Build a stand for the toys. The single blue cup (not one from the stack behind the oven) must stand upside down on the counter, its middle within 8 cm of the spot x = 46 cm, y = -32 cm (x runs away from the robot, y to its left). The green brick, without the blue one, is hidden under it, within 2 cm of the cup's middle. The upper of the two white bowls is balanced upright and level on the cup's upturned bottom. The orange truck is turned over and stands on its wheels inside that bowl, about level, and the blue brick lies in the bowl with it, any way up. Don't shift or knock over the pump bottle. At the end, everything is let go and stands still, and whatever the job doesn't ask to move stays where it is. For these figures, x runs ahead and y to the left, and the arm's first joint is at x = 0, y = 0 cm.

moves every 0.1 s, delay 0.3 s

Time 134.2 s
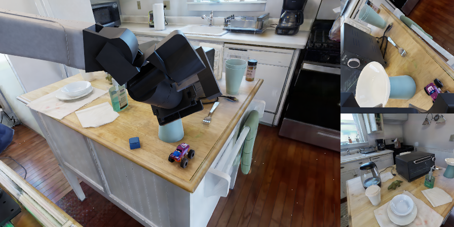C533 R495566354539558571531565430046

R498530482480478466505
R498525483481479467505
R498520483481481470500
R500513483483484474500
R501509484485486477500
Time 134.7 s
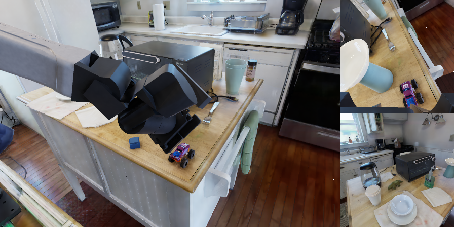C533 R493580345542557570562538432051

R502503485487490481500
R502499486490493484500
R503494488493496488500
R504491490495498491500
R505490491496500494500
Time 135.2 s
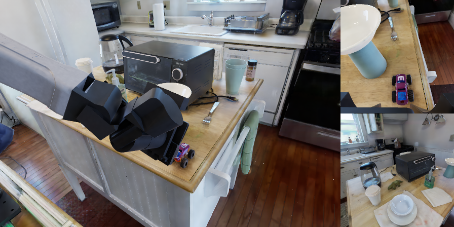C533 R491589343543557570581510442051

R504490491497501495500
R504489491497501495500
R504489492498501495500
R503491493498501496500
R502495496
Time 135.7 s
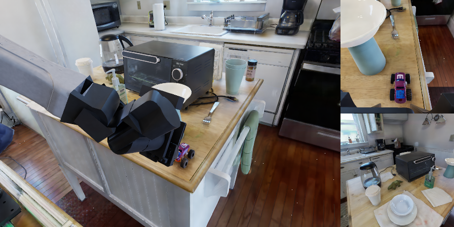C533 R491590342543558569583504444051

R500499498
hold
hold
R503505504
R506508509
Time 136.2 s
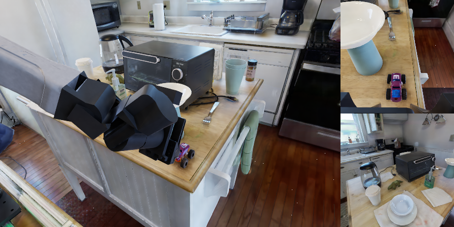C533 R492587340546557568583500444051

R510516516501499501500
R512525522501499503500
R511532527502499506500
R510535527502500508500
R510529522501501506500
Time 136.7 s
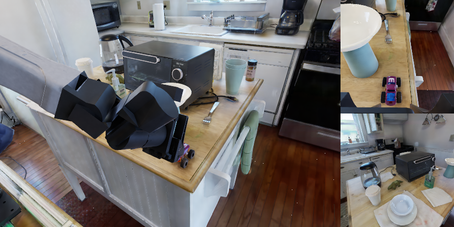C533 R495586341550555567582494444051

R512522519501501505500
R511517516501501504500
R511515514501501503500
R510511511
R508508509
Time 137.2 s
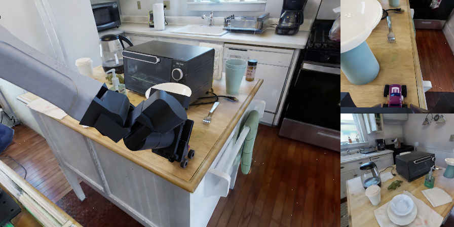C533 R498595348547556568583497445051

R507507508502500503500
R507507508
R507507508
R506507507
R503506507
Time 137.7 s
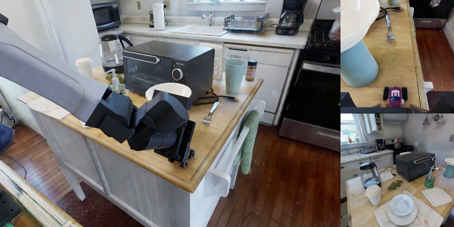C533 R499596350547557567583497444051

R501503505
R501500503
hold
hold
hold
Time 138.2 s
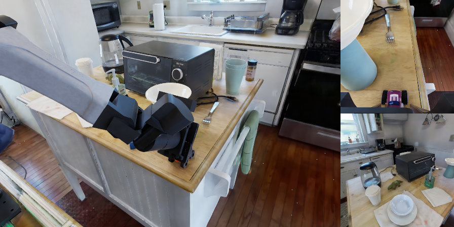C533 R500598351546557568583499444051

R498501501
hold
hold
hold
R499501500500500500460
R499501500499500500460
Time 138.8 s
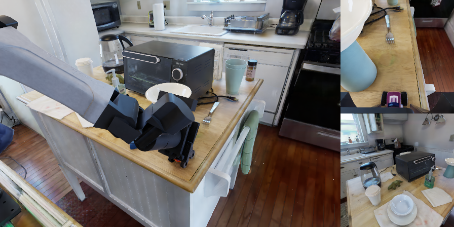C533 R501598352546557568583500444051

R499501500499500500473
R500502498499501500485
R500501498499501500489
R500502498499501500489
R500502498499501500489
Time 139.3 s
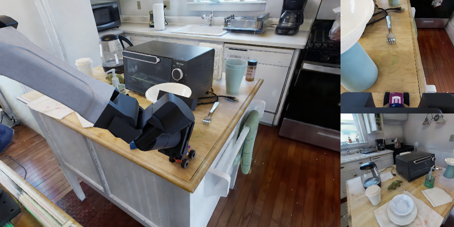C533 R501598352546556569583500445022

R498495494
R495489490
R491475485
R486462484500499499490
R486440485500497496490
R490419487501495492490
R495399490502493487490
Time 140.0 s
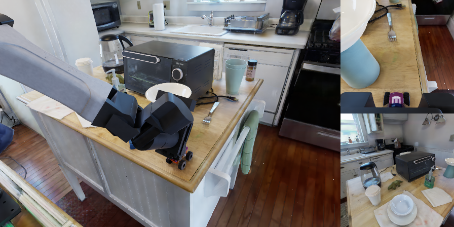C533 R497597350543560568583504444022

R497390492502492484490
R495395499502492485490
R494404505502491486490
R497421518502491488490
R500432529502491489490
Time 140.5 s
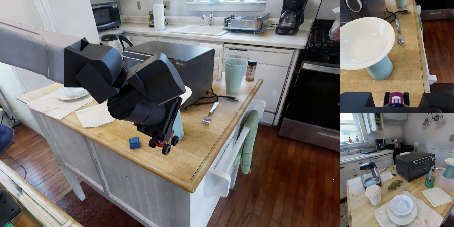C533 R489574345537563568584508447022

R505451546503490491490
R508470560503490494490
R510490562503492499490
R512500559502495501490
R513503546501497500490
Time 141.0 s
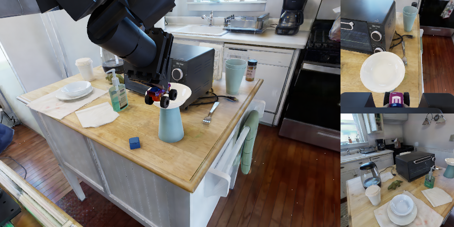C533 R489547355536558573590499457022

R512504537
R509510521501500499490
R507517511
R503524503
R498530498500501503490
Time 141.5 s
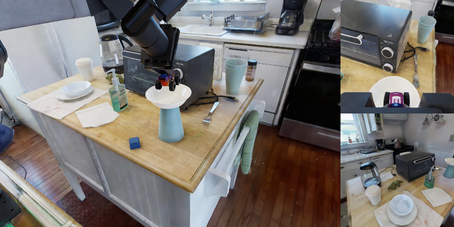C533 R492550378528557577594499466022

R496522498
R496513498
R496506498
R495501498
R494500497
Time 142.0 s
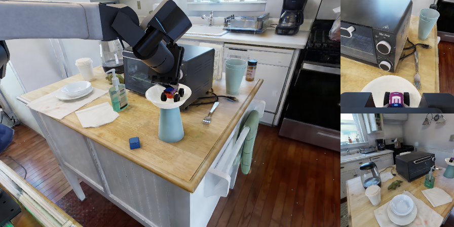C533 R494562380528558577594500465022

R494499497
R494499497
R494499497
R494499497
R494499497
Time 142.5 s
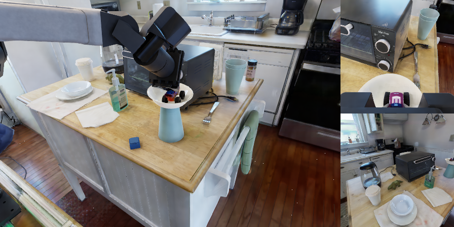C533 R495564380529557577594498465022

R495499498
R496498499
R498498500
R498498500
R499498500
R499498500
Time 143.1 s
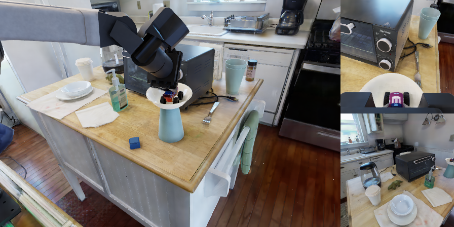C533 R494564380529557577594499465022

R500497500
R500497500
R500497500
R500497500
R500497500
R500497501
R500497501
R501497501
R501498500
R501497500
R501498500
R501497501
R501498501
R501498500
R501498500
R501498500500500499533
R501498501500500499533
R501498500500500499525
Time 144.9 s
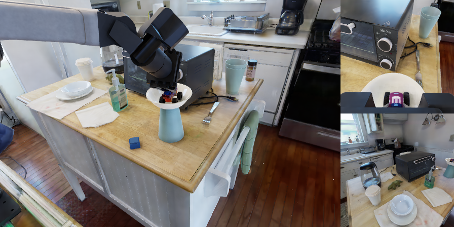C533 R493564379529557577594500465022

R501498500
hold
hold
hold
hold
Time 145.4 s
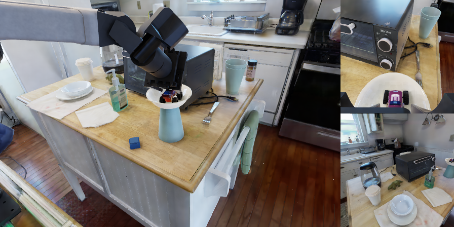C533 R493564379529557577594500465054

R500493497
R498487494
R497478491
R498472490
R496467487501502497500
R492468486501505496500
R482472487502513496500
R472480488503521498500
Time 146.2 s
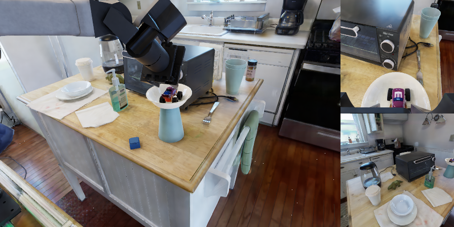C533 R491559378528558576593502465054

R462496486503528503500
R459510486503532506500
R459534487504535508500
R461552486504537508500
R465574483503537509500
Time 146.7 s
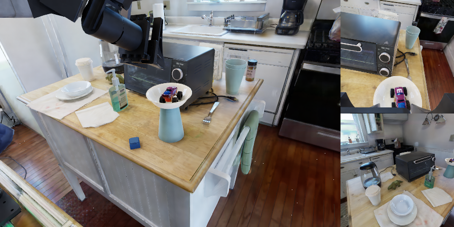C533 R482543373550547573585492448054

R468587481503536509500
R472594480502534509500
R474595480501532508500
R477586480500529507500
R478578480499526506500
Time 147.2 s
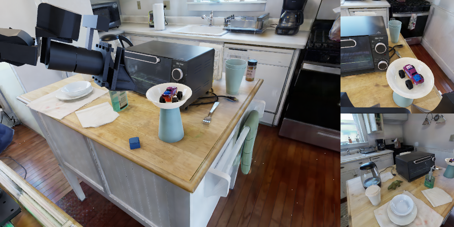C533 R465559372574540555561497421054

R482566480499522505500
R484563481498519506500
R486555482496515507500
R487546485496512507500
R490533487496509505500
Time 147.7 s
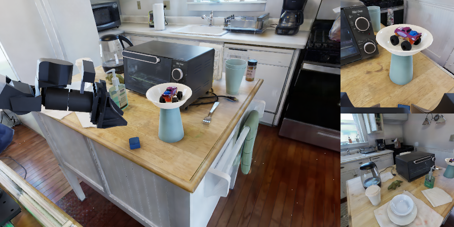C533 R457583369586537535537502407054

R492526489496506505500
R493523490495504505500
R494522491495503505500
R493522492495502505500
R493522492495502505500
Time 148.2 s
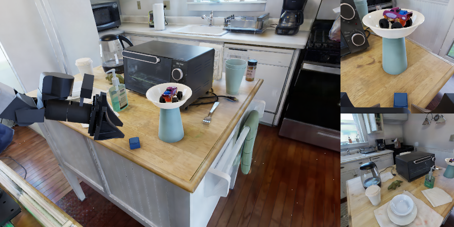C533 R455591367589538526527504404054

R494518494496501504500
R496510496498501503500
R498504498
hold
hold
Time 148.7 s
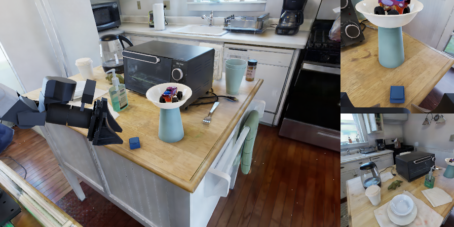C533 R454596365588542523525501403054

hold
R504504501501500496500
R508507502502500492500
R513515501501500490500
R515520499499500489500
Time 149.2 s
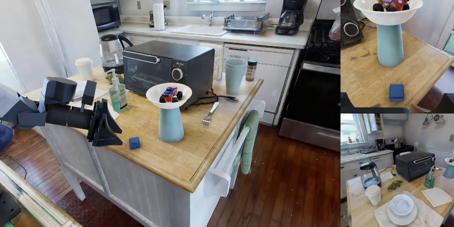C533 R454596365588542523525501403054

R516521498497500493500
R515520497495500497500
R515512497496500498500
R517504501498499498500
R515497504499499497500
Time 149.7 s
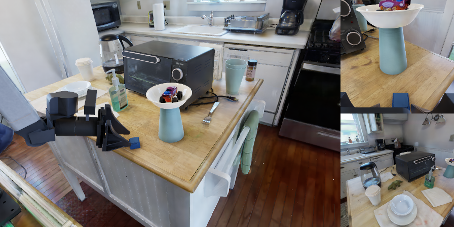C533 R459601368593528525525504403054

R513495505
R510495504
R510495505
R510495505
R510495505
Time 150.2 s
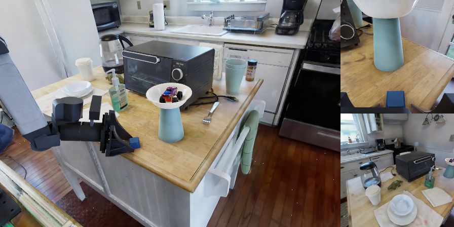C533 R461605366593528523524501403054

R507495504
R504496503
R502497502
R502498501
hold
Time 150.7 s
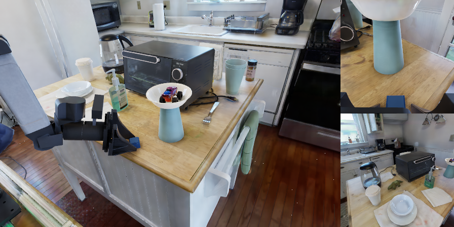C533 R463604367593527523524501403054

hold
hold
hold
R500500500500500500461
R500500500500500500461
R500500500500500500476
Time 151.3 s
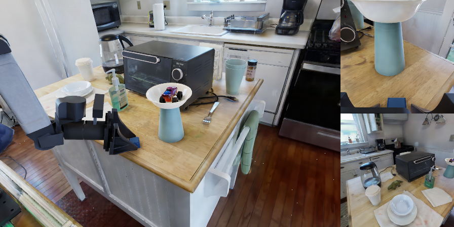C533 R463604368593527524525500403054

R500500500500500500487
R500500500500500500487
R500500500500500500487
R499492499
R498484499
R497466499501501501490
R498450500502502500490
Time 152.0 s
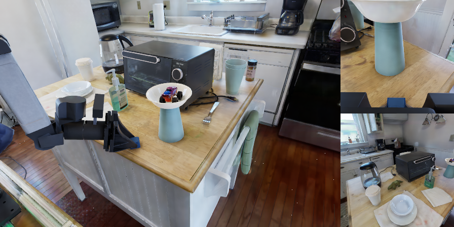C533 R463604368593527524525500403028

R503426504505506500490
R506413508507509501490
R506405507509512501490
R506402507509514501490
R505407506509515503490
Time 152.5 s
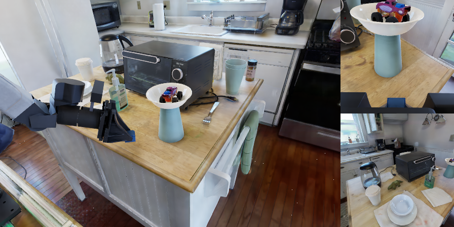C533 R462592366590539520523496403028

R505411506509516504490
R508421508509518505490
R512434512508519507490
R518460516506520510490
R522477518506520510490
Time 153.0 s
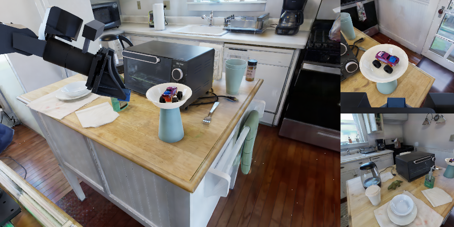C533 R463557368587549507509499400028

R527500522506520510490
R531516524506521510490
R532528525506521511490
R533533524505521510490
R527531515506517505490
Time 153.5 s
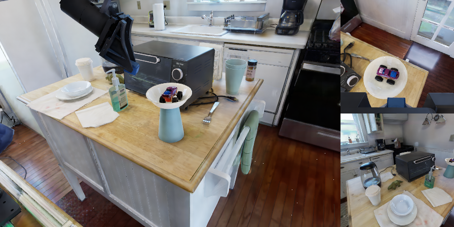C533 R471545374576565489487499401028

R520529509506512501490
R510522502504507500490
R505522500502504500490
R499526497500503502490
R496523496499502503490
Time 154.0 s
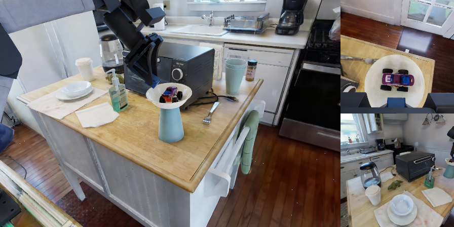C533 R482558382564573478469500405028

R495511496
R496503496
R496501497
R495501497
R495501497
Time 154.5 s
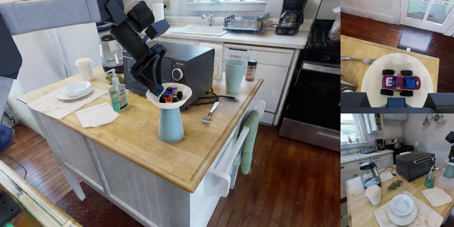C533 R484565382563574477467500406028

R495501497
R496498498
R497495499
R498494499
R498495499
R499496499
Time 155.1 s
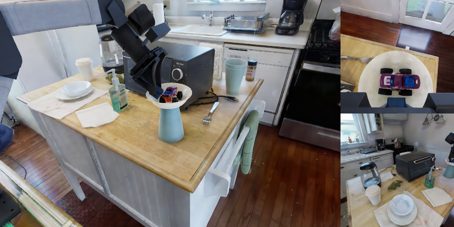C533 R484567382562575476466499406028

hold
hold
hold
hold
R500501500500500500514
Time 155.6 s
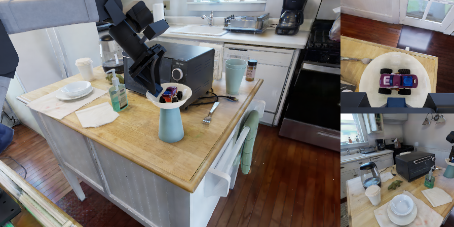C533 R483565381563574477466500406028

R500501500500500500514
R500501500500500500512
hold
hold
hold
hold
